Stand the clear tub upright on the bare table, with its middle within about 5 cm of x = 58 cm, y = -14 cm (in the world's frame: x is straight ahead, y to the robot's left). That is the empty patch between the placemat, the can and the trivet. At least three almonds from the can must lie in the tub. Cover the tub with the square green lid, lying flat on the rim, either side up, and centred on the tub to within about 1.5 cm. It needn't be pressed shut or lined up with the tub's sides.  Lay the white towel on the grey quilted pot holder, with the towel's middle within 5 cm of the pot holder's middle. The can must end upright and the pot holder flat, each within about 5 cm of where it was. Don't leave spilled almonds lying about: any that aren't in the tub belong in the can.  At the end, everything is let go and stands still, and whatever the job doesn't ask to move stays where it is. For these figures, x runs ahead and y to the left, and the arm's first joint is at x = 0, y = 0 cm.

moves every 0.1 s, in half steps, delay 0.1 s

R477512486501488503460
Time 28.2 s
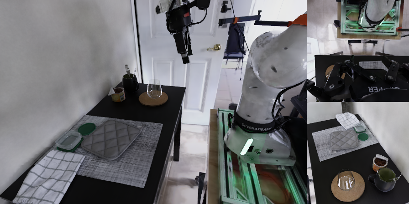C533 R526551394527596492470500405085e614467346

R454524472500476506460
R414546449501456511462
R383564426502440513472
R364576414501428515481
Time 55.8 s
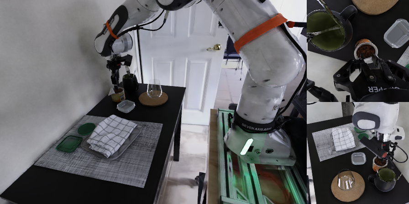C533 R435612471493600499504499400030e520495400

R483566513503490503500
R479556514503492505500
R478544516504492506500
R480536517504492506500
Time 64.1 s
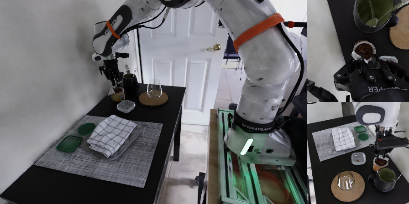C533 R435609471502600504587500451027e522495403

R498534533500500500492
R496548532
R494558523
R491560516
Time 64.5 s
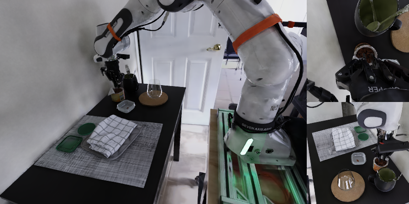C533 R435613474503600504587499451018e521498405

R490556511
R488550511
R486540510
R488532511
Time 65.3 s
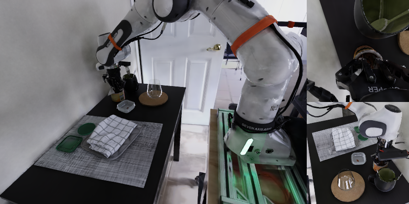C533 R436623475504600503587497451018e519505407

R498518508
R500518506
R500518506503500503482
R501518504503500503482
R501518504503500503484
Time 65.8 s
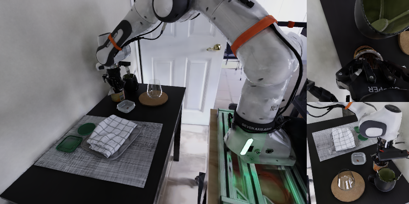C533 R435623475504600503587498451011e519505407

R501520503503500503494
R501518503
R501516503
R497500497
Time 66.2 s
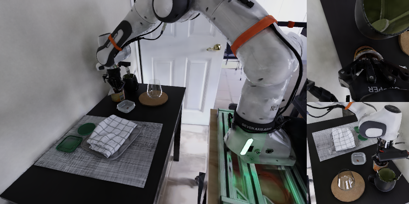C533 R435624475504600503587499451000e519505408

R494482487
R496456486
R496430486
R498412487
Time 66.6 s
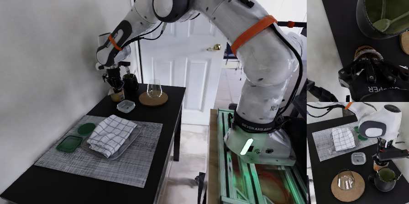C533 R434623475503600504587500452000e519505407

R504402487
R512424483
R514448482
R515470480
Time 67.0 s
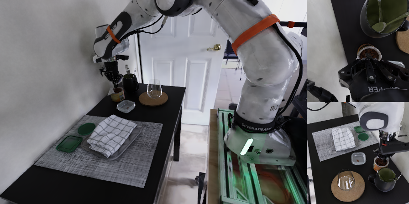C533 R432613476501600506588502452000e520501406

R515482480
R514484482
R512482483
R509482486
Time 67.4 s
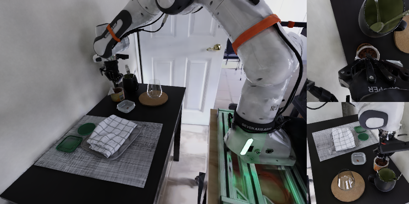C533 R433612475502600505588501452000e521499406

R506484489
R504490493
R503496497
hold
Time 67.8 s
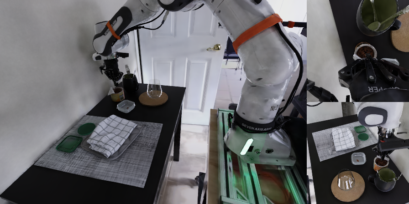C533 R434609474502600504588500452000e522497405

R499504502
R497504501
R497504503
R497502503
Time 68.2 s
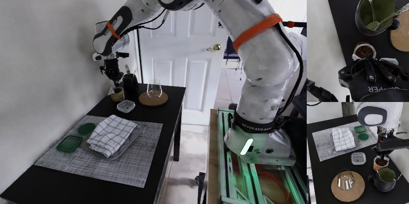C533 R435609473503600504588500452000e522497404

R497502503
R497502503
R497502503
R497502503
R494498494500500500524
R491494482500500500524
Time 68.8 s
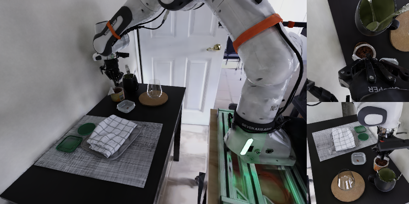C533 R435609473503600504587500451001e522497404

R491494482500500500522
R494494487500500500513
R500494494
R503494499
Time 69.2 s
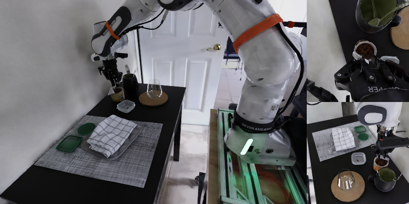C533 R433609471503600504587500451024e521497403

R504494501
R504494499
R503494499
R503496499
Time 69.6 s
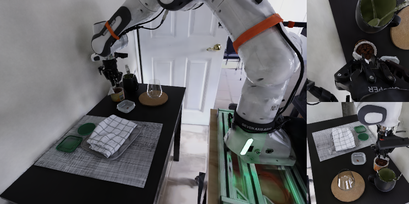C533 R433609471503600505587500451024e521497403

R503498497
R503500497
R503500497
hold
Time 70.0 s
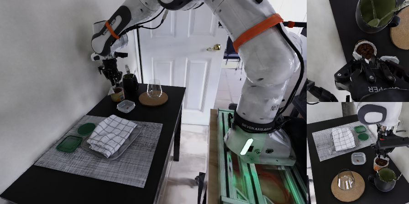C533 R433609471503600505587500451024e521496403

hold
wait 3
R501502503497528503505
R501502504496554507505
R500502506492576510505
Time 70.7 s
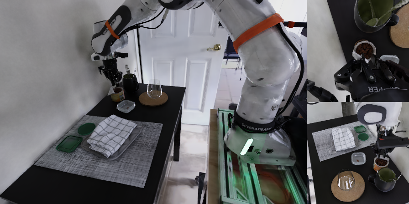C533 R434609471503600504584500445027e521496403

R499502510494584513500
R496502511494588513500
R494502511496590513500
R492504512496590511500
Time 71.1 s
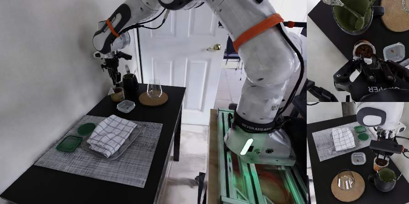C533 R434609472498600498554500416030e522496404

R492504510498590512500
R491510508499566510500
R492516506502540507500
R494526506503520505500
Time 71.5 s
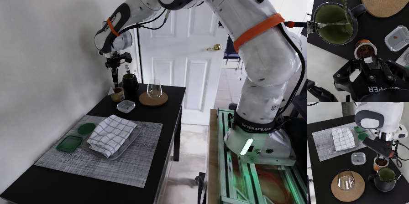C533 R434609473493600497516498401030e522496403

R494536506505510504500
R491548508505504504500
R487560506
R484566505
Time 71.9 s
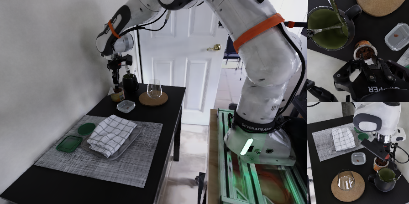C533 R435613472492600497510498401030e521496403

R478570503
R477560505
R478552510
R480542510
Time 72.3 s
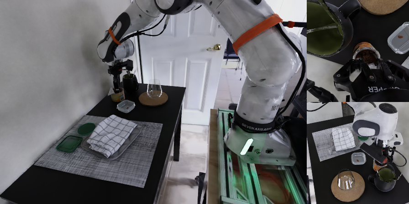C533 R435620471493600497510498401030e520499404

R479538512
R481532513
R484526511
R484520510
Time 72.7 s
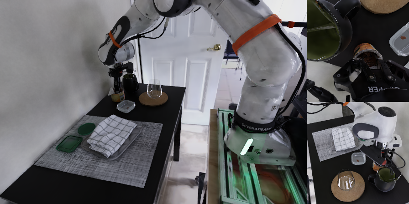C533 R436623471493600497510498401030e519500404

R487518508
R487518508503500503470
R487520508503500503470
R487520508503500503472
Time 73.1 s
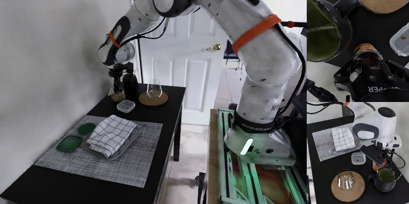C533 R436623471493600497510498401023e519500404

R487520508503500503482
R489520509503500503491
R488520511
R489502515
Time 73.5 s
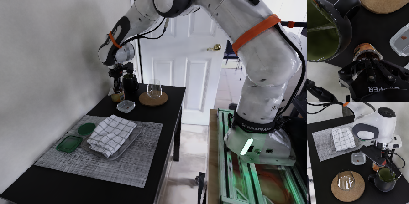C533 R435624471493600498510498401000e519501404

R493480523
R493454521
R496430520
R498416512
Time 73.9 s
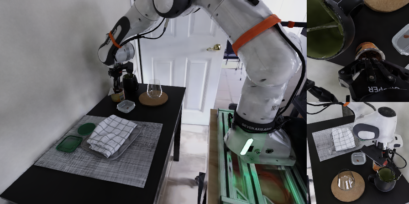C533 R434622473491600499510500400000e519500404

R506408502
R511428497
R514450496
R516472495
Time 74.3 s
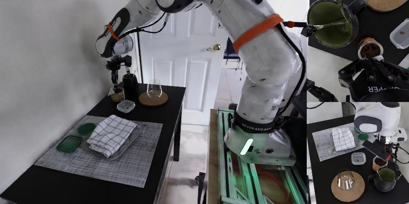C533 R432612475489599500510501400000e521497403

R516486495
R516488495
R516488495
R514488496
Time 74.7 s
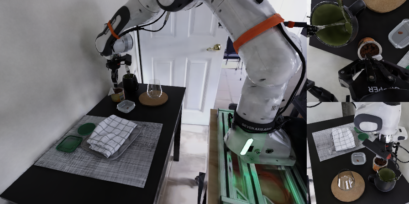C533 R433611474490600499510500400000e521496403

R509486497
R507490498
R504494499
R504500499
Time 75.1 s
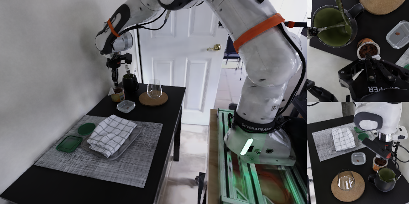C533 R434610474491600498510499400000e522495403

R504502501
R502504501
hold
hold
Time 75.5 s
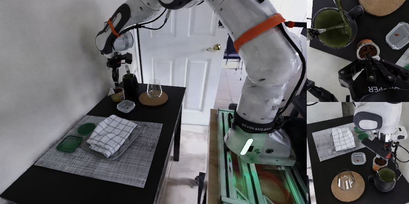C533 R435610474492600498510499400000e522495403

hold
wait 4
R494498498502516501519
R493496496502530501519
R492494493502542501517
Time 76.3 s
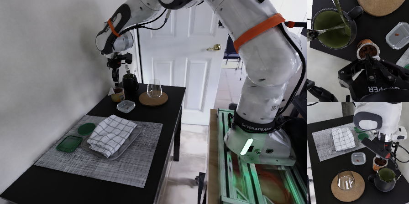C533 R435610474492600499507499400006e522495402

R490492491502548501508
R494494492502536501500
R496496494502524501500
R499498497502512501500
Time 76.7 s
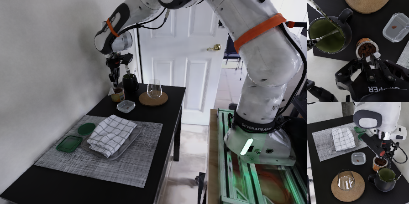C533 R434609473492600500488499401019e521494401

R500500500502508501500
R500500500502506501500
hold
R497500497
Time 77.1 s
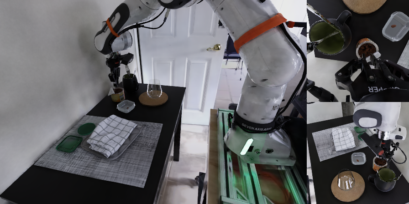C533 R434609473492600501485500401019e521494401

R496500494
R497500497
hold
hold
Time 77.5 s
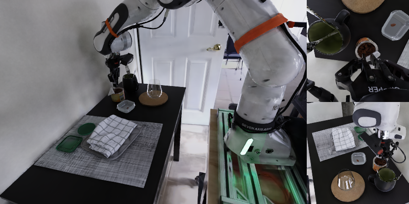C533 R433609472492600501484500401019e520494400

hold
hold
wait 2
R506520496500508500500
R511538491500516500500
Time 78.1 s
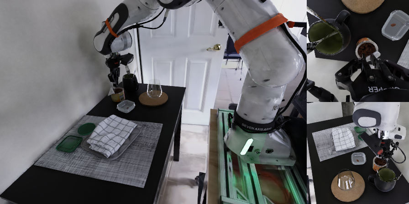C533 R434609472492600501483500401019e520494400

R511556493500514500500
R506564494500508500500
R496566499
R487568500
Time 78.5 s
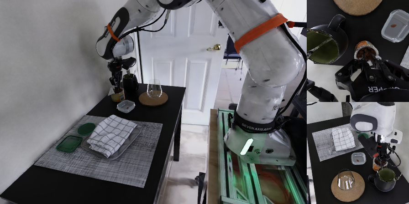C533 R436615471492600501478499403019e520495400

R484560503
R482552503
R482542505
R481536506
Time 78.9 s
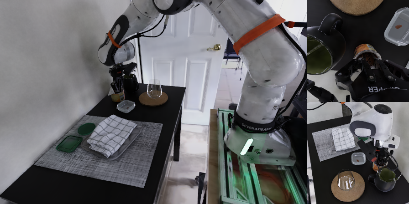C533 R436622470492600502477500403019e518498400

R483528507
R485522506
R488520504
R491518503
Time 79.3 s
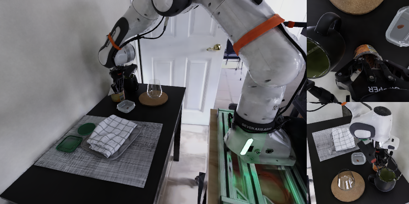C533 R436624470492600502477500403019e518499401

R491520503499500502481
R491520503500500500481
R493520502500500500483
R493520502500500500490
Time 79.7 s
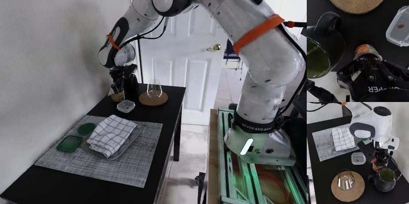C533 R436624470492600502477500403010e518499401

R493520502500500500490
R493518502500500500490
R491500510
R490482518
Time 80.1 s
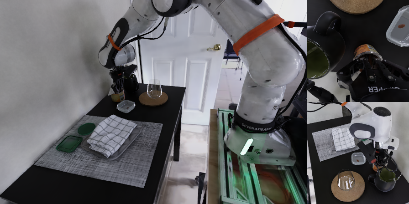C533 R436624470492600502477500403010e518499401

R490456518
R495430515
R501412511
R508402507
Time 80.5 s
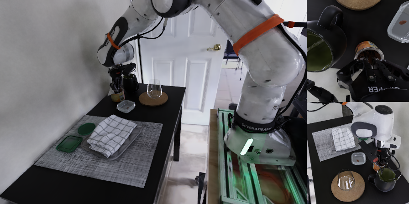C533 R434621472490599503477501403010e518499401

R514418502
R517440499
R520462498
R521476499
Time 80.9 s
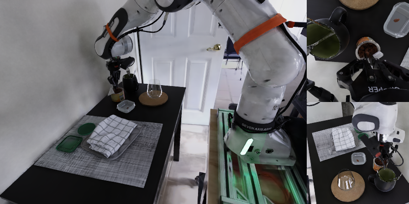C533 R432613473489599503477500403010e519496400

R519480500
R515484501
R509490499
R506496496
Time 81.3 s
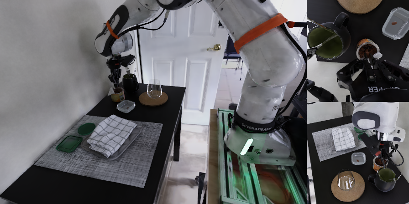C533 R434610473492600502477500403010e520494400

R502500494
R499502496
hold
R496500499
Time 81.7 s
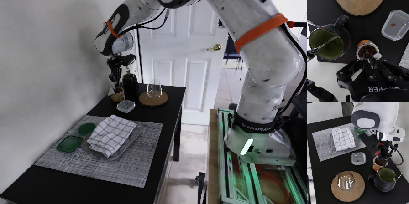C533 R435610473492600502477500403010e521493399

R496500499
R496500499
R496500499
R496500499
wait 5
R513502473
R528504446
R554506400
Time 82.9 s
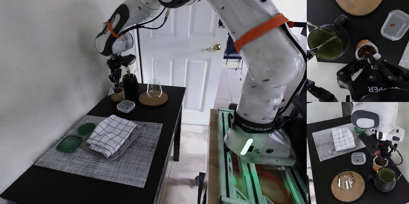C533 R436610471492600502477500403010e521492398

R574506362
R586512345
R593518343
R575548386
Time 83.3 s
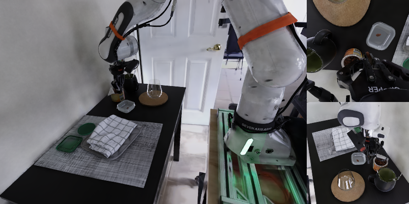C533 R443613454492600502477500403010e524484392

R557576430
R534582473
R516582497
R499558508
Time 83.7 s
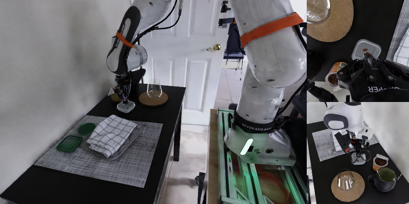C533 R452622441493600502478500402010e526480388

R492538512
R487520515499502504514
R487508515499502504512
R485506514499502504512
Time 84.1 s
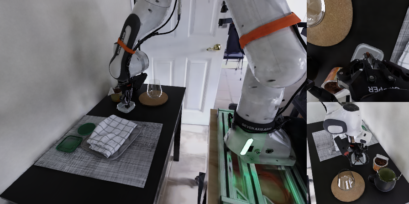C533 R453627440493600503478501402014e524482389

R485506514
R487478513
R491452510
R484414522
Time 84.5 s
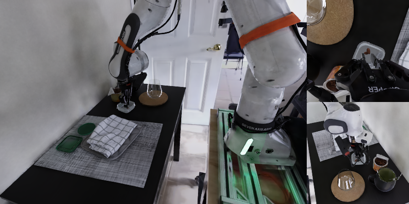C533 R452626442491600503477501403022e525482389

R481378534
R462390572
R449416605
R441456628497498495500
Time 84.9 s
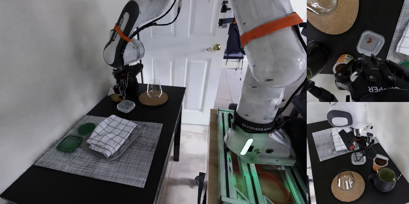C533 R445612448489599503475500403022e527480389

R435488641498496493500
R439512623499494491500
R444522602501494492500
R459524562500494494500
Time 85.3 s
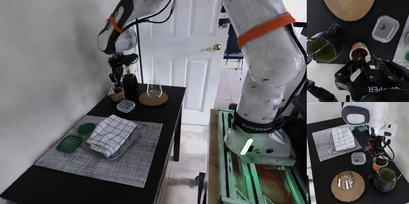C533 R437606467489599502474499403022e525486396

R474518534500492494500
R487510515500492494500
R496502507500494494500
R501498503500494494500
